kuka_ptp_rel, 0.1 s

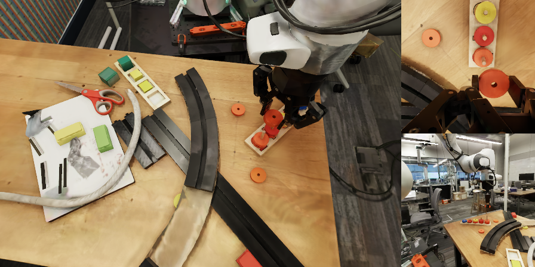R joints 60 23 -52 -118 23 131 45, 574 98 140, 0 0 -100, 78 63 0, 36. Camera 805 -63 535, -45 3 -89, 5 100 0

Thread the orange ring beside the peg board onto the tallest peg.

PTP_REL {A1 0.28, A2 -0.25, A3 -0.16, A4 -0.50, A5 -0.21, A6 0.36, A7 0.09}
GRIP(0.3)
